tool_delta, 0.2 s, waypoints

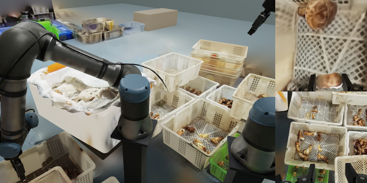R 564 227 946, -27 93 23, 64 0 77, 50. L -566 831 568, 18 94 -29, -71 33 62, 45. Camera 979, 0 52 86, 100 0 0

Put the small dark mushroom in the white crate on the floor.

R500500501500500500499 L507504571502500497499
